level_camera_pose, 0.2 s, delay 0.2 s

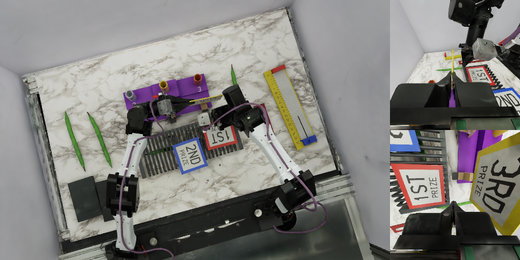R 103 1211 204, -47 87 14, -27 -30 92, 0. L -15 1136 228, 97 -11 20, 20 6 -98, 3. Camera 1342, 0 99 11, 100 0 0
R526803301453587514473470592000 L496784307597489520520506402003

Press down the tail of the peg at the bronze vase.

R517813305452587513474472592000 L496792312596489525525501403000
